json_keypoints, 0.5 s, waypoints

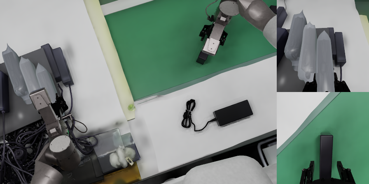R 501 -282 42, -12 11 -99, 70 72 -1, 54. L 454 324 144, 78 4 -62, 6 -100 0, 32. Camera 141 131 1255, 21 -7 -97, -33 -94 0
{"right": {"points": [515.9, -294.6, 160.3, 475.7, -308.1, 42.2, 527.0, -255.3, 41.6]}, "left": {"points": [359.7, 318.8, 218.4, 455.4, 298.1, 144.2, 452.4, 350.0, 144.2]}}

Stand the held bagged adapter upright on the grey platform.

{"right": {"points": [515.2, -294.2, 148.7, 474.6, -306.3, 30.4, 526.8, -253.5, 30.4]}, "left": {"points": [359.4, 319.2, 216.1, 454.3, 314.6, 142.1, 453.1, 334.5, 142.1]}}
